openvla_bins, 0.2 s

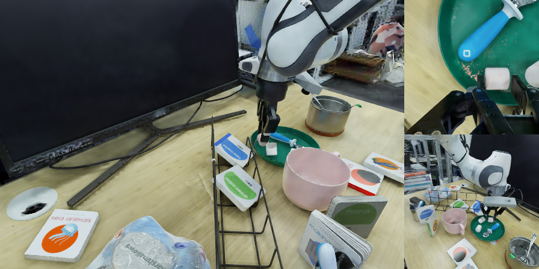R 170 -1 745, -2 84 54, 2 54 -84, 37. Camera 432, 3 -84 -54

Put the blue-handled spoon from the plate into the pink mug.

130 110 117 126 136 129 107
